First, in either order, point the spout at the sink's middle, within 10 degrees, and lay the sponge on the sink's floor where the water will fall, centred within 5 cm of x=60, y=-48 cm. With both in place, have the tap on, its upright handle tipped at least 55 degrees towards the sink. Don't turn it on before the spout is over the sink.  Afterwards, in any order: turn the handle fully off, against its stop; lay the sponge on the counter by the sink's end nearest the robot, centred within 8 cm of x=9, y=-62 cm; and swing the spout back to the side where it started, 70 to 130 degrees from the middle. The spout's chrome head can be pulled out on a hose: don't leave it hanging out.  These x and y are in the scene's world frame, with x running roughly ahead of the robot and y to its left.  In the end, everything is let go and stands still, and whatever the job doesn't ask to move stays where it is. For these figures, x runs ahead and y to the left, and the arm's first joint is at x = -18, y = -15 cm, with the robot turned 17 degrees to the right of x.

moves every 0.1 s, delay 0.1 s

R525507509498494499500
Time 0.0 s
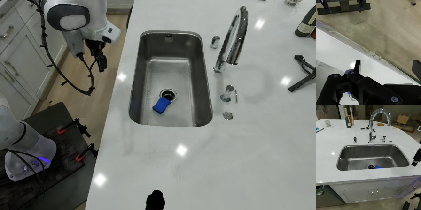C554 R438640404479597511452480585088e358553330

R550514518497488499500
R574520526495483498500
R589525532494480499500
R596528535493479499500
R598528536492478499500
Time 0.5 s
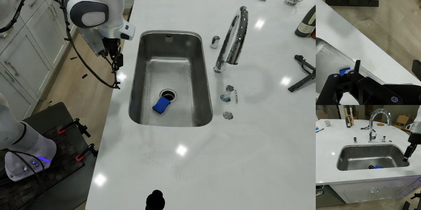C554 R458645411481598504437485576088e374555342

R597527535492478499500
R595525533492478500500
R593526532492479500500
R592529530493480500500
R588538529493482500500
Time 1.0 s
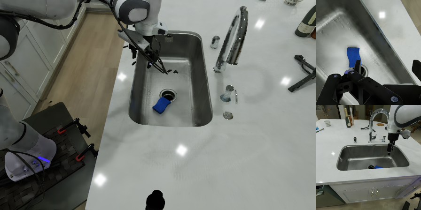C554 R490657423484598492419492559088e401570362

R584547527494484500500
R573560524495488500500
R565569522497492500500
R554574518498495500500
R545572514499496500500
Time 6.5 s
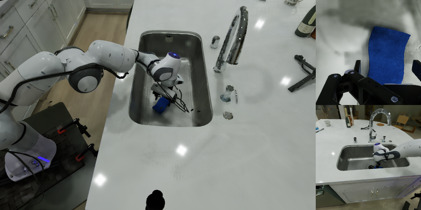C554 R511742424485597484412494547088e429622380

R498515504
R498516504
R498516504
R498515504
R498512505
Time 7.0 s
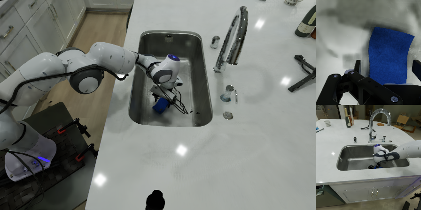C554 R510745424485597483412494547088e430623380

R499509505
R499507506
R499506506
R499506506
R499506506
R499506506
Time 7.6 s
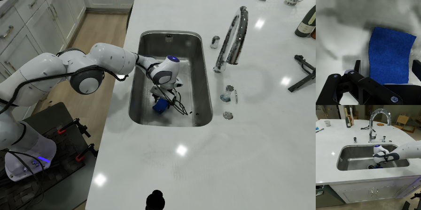C554 R510746424485597484413495548088e430624381

R500505505
R501503504
R502501503
R502500502
R501499502
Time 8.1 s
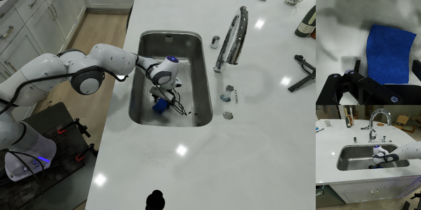C554 R510748425485598484413495549088e430625381

hold
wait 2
R499500498
R499500498
R499499498
hold
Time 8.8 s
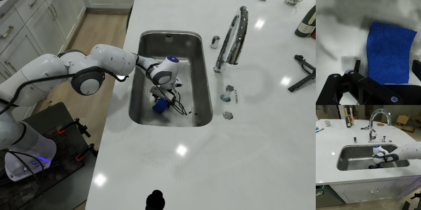C554 R510748425485598484413495549088e430626381

hold
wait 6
R500499499500500500460
R500499499500500500460
R500499500500500500460
R500499500500500500460
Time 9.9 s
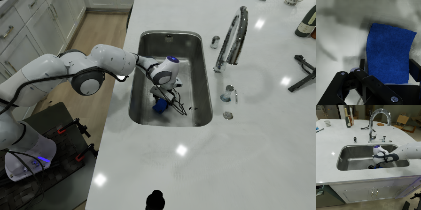C554 R510748425485598484413495549065e430626381

R500499499500500500460
R499500499500500500460
R499500499500500500460
R499500499500500500460
R499500499500500500460
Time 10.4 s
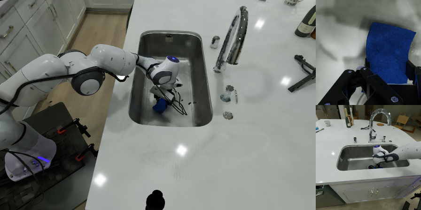C554 R510747425485598484413495549059e430626381

hold
hold
hold
hold
hold
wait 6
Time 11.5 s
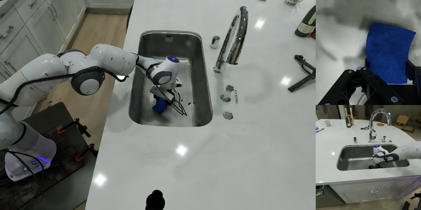C554 R510747425485598484413494549059e430625381

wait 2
R502483501
R503466502501500499490
R516459510503508493490
R527458517506516489490
R537470523508524484490
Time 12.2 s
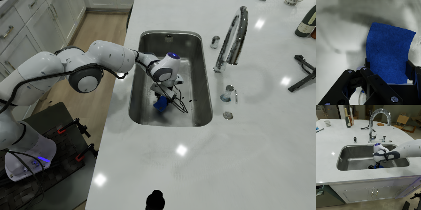C554 R516737428491599489417499556059e429620380

R543484525510528482490
R546495526511531481490
R548500528511531480490
R549505531511531480490
R551508534511531479490
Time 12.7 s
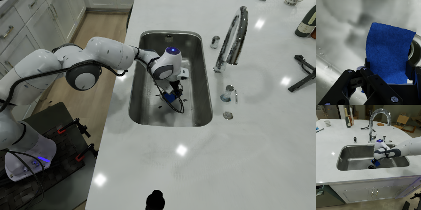C554 R531732436511599501442506581059e429620381

R542519530508524483490
R533529525506517487490
R522536520503509492490
R516538515502505495490
R512528513502502496490
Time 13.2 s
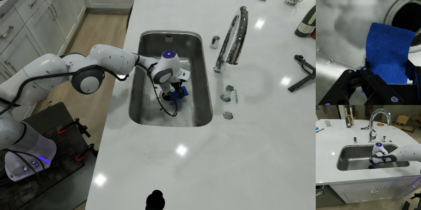C554 R540740441525597503462507592059e428631383

R510517512502501497490
R509507511502500497490
R507503510
R505504509
R504504508
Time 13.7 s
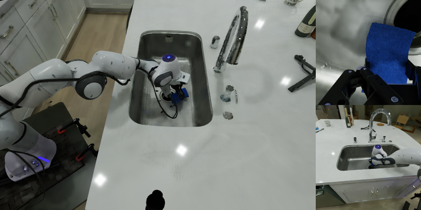C554 R541744441526596504462506592059e429638383

R504503508
R504501509
R503499508
R502497507
R500496505
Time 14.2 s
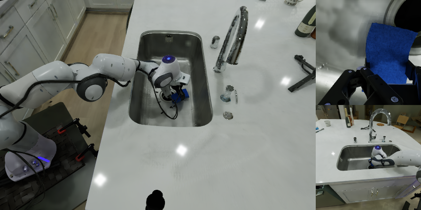C554 R542745443528596505462507592059e429641383

R499497503
R499497500
R499497498
R500498498
R500498497
R500498498
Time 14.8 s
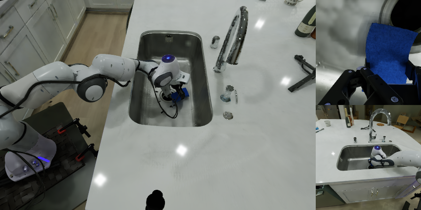C554 R542745444528596505462506592059e428642383

R500498498
R500498498
R500498498
R500498498
R500498498
R500498498
R500498499
R500498499
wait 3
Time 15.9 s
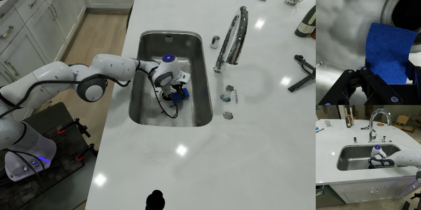C554 R542744444528596505462506592059e428642383

R499500500499500500530
R498501500499500500530
R499500500500500500530
R499500500500500500521
R499500500500500500511
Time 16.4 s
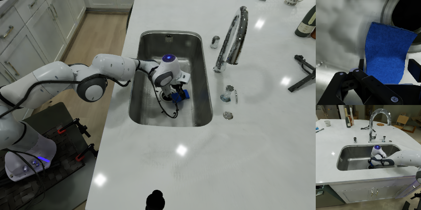C554 R542744443528596505463506592087e428642383

hold
hold
hold
hold
hold
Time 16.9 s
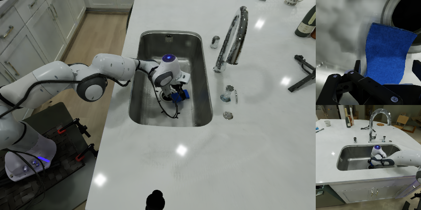C554 R542744443528596504463506593089e428640383

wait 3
R494475499
R486450498
R479427495
R473413491499499500500
R473408482499497499500
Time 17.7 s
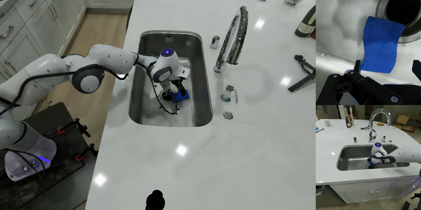C554 R540725445530595506463506593089e425621384

R475410474500495497500
R481415466501493494500
R486418461501491491500
R492420458502489489500
R495420458502488487500
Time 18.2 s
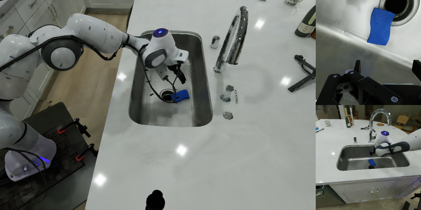C554 R537692437539591511456508590089e416591378

R498419459503487487500
R500418459503487486500
R503417460503486486500
R504417462503486485500
R505416464504486485500
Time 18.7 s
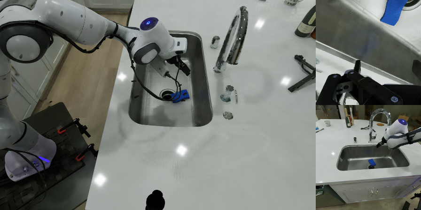C554 R538662423552583522445513583089e406572364

R506416465504486485500
R509416466504486484500
R513416466504487483500
R520416468503486482500
R526417469503486481500
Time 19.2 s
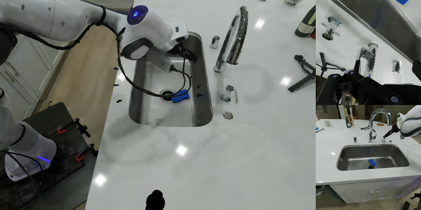C554 R540634413561572534436519574089e398563352

R536419472502485479490
R546420475502484477490
R560424481501483475485
R570429486500482474493
R579432490500481473486
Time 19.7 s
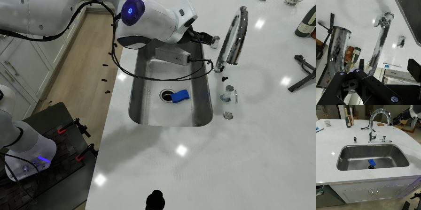C554 R550606404570554548430538560070e397561345

R587435491500481473492
R572454493501487480494
R555472493503492487500
R537485495504496492500
R526490497504498495500
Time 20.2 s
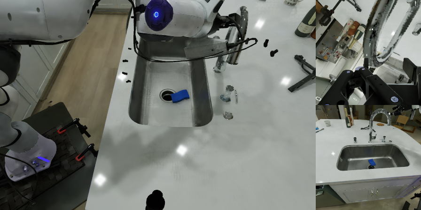C554 R566592403571541557430553548063e408567343

R521490496503499496500
R519490494503499496500
R517490493503499497500
R513488494502500497500
R508487496502500497500
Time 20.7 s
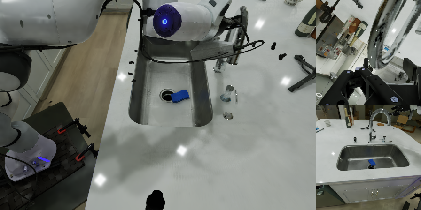C554 R571593402571539559431553548063e412570343

R503488500
R499492501
R498497501
R498500500
R498502499
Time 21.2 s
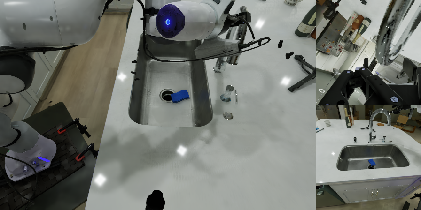C554 R572589402572536560432554549063e413571343

R498502499
R498502499
R498502499
R498502499
R498502499
R498502499
R498502499
R498501499
R498500499
R498500499
R498499499
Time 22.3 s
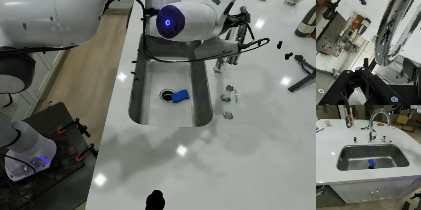C554 R572590402572536560432554549063e414572343

R498499499
R508504507
R518510516500500501500
R527515524500500502500
R536518531
R543519534502501502500
R546518535503501502500
R532516530503502502500
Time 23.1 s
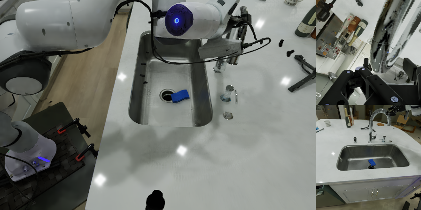C554 R578596410570539560430552548063e420578347

R516513525503503502500
R498506521506506507500
R484502520508509513500
R475502524510512515500
R467503528511515515500
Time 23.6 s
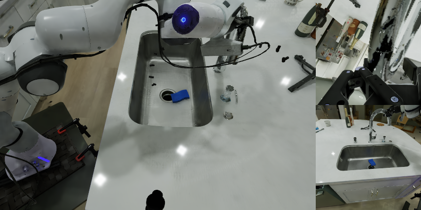C554 R580598414571540558430542557063e422582352

R462504533511517514500
R459505537512518513500
R458506541512518512500
R459507543513518511500
R462508546513518511500
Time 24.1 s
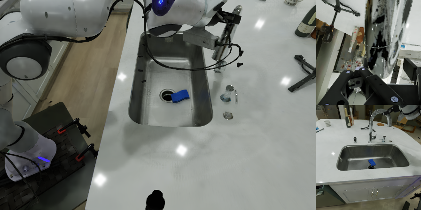C554 R571596420578542545442524578063e413575359

R464508549514519510500
R468508551515519509500
R471508554515519508500
R476509556515519506500
R481509556514519505500
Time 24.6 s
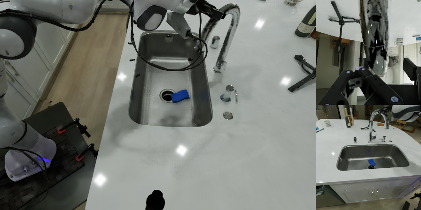C554 R562594430584544532464502593063e403573370

R487510549509514503500
R490511549507512502500
R494509548506511502500
R495506548506510501500
R495504547504507500500
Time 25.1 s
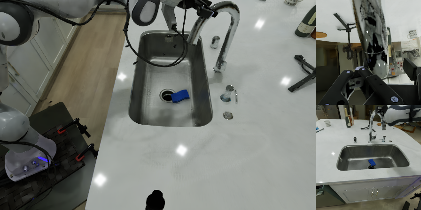C554 R559596436587545520484487598063e398578382

R494503548503505499500
R494503548502504499500
R494502548502504499500
R494501548502504498500
R494500549502503498500
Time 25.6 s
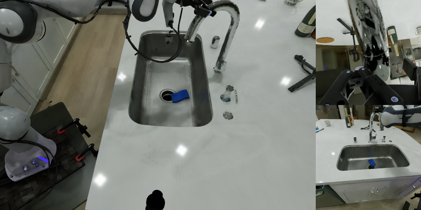C554 R560596439588546514493482598063e398582387

R494500548502503498500
R493500546501501497500
R493500543500499497500
R492500541499498497500
R492500539499498497500
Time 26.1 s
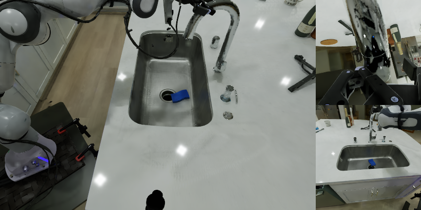C554 R560596441588546512497480598063e399585390

R492500538499497497500
R492500538499497497500
R493499534499497497500
R494499526
R497499514
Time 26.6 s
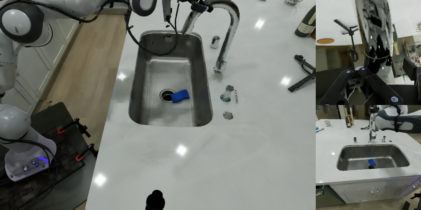C554 R559597450589544513494481598063e399588392

R499498504
R500496499
R500496497
R500496497
R488492487501501501500
R477487478
R458479475
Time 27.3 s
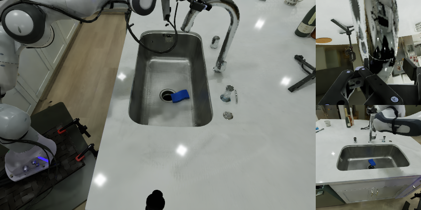C554 R557596451589543513495482598063e396587392

R443474473
R440483461494495501500
R444495448487489501500
R462515434479483501500
R476529428473479501500
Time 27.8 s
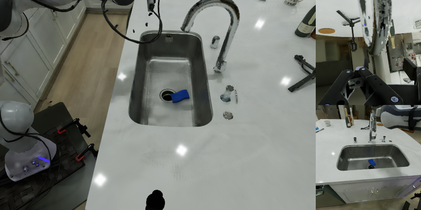C554 R540584440591540512488498599063e381574386

R487539431470476501500
R491542438469474501500
R496546450469473500500
R499548462469472500500
R507552474469472498500
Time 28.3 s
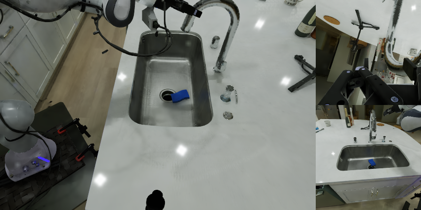C554 R542598418587547515465538586063e383564371

R514552481469473497500
R522554488468474495505
R528556493468475494505
R533557497467475493507
R539557499467476492500
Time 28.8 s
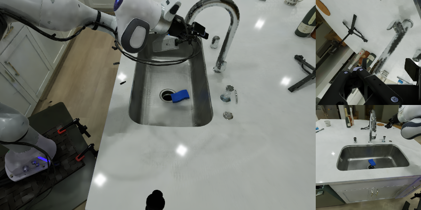C554 R550618414583553521446564554069e396566364

R544560501467477492500
R548562502467478491500
R548559508472481492500
R547556513478484493500
R544550520486489494500
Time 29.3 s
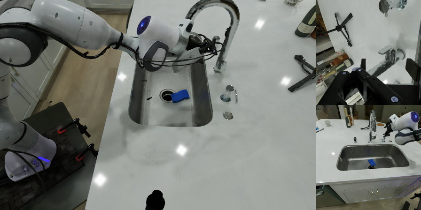C554 R565642413580557519441580512071e413578365

R541545524492492495500
R530528519496495495500
R519513513498496496500
R511501507499497496500
R506494503499497497500
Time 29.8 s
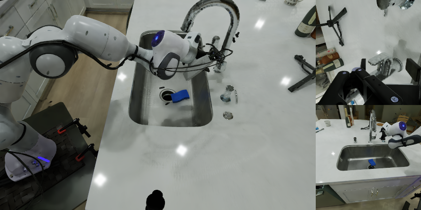C554 R574655419580556519442581504071e423591369

R503494501500498498500
R501496500499498498500
hold
hold
hold
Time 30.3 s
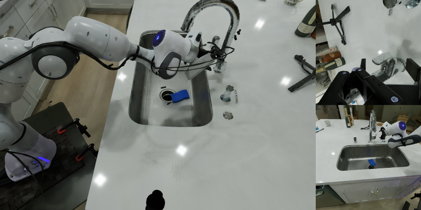C554 R575653419581555520444582503071e424592369

R499502500
R498502500
R498502499
R498501499
R498501499
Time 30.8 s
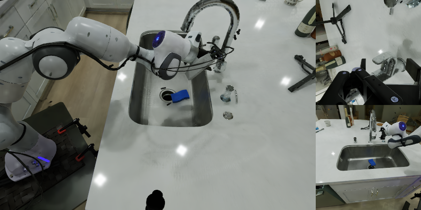C554 R575653419582554520444583503071e424592369

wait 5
R499498500
R499498500
R499498500
R499498500
hold
hold
hold
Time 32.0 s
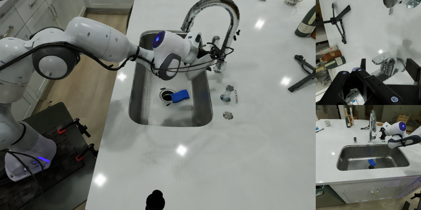C554 R575653419582554520444583503071e424593369

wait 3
R509507505
R519513511
R528519517
R538523522
R544525523
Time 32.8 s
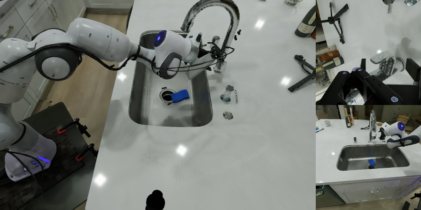C554 R577656422580556520442582502071e426597369

R548526523
R538525516
R527524510502500497500
R516523504502500497500
R508522502
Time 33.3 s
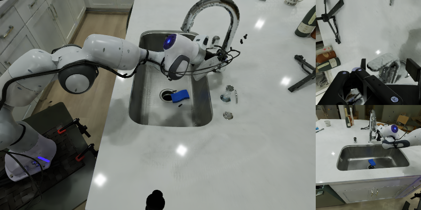C554 R586665427580556520443582502071e432611370

R499519500
R492520499
R485522498
R479524497
R475527497500502503500
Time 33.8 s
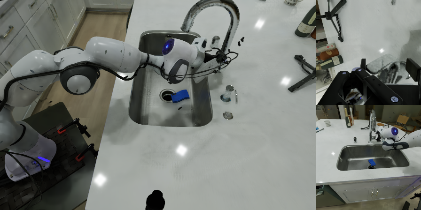C554 R585665427583551522447585502071e432611372

R472530497500502504500
R473535497500502505500
R474539497500502505500
R477543497500503505500
R479547497500503505500
